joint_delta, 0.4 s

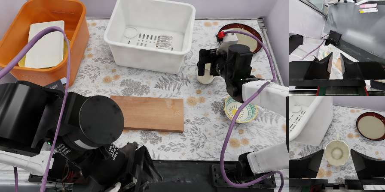R joints 11 86 37 24 -1 0, 404 -226 112, 89 18 -42, 20 -98 0, 91. L joints -95 69 93 -63 24 62, -69 4 361, -46 -66 -59, -36 75 -56, 26. Camera -118 8 775, 48 2 -88, 3 -100 -1

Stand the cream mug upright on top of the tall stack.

R502576430706502506501 L500500500500500500501
